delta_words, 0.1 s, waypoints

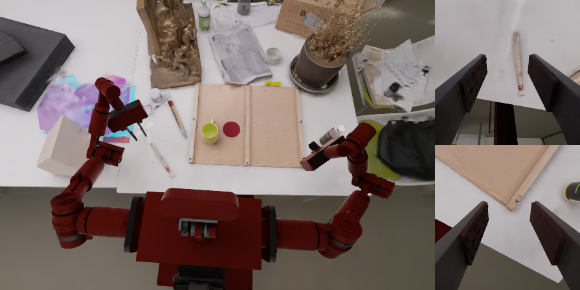R 402 978 291, 0 98 21, 83 -12 55, 40. L -343 1061 412, 22 92 -31, 89 -7 45, 41. Camera 1166, 1 94 33, 100 -1 0

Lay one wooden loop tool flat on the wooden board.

R left 1 tipaway 0 open 1 L right 16 down 7 near 6 tipnear 6 ccw 6 tipright 1 close 1
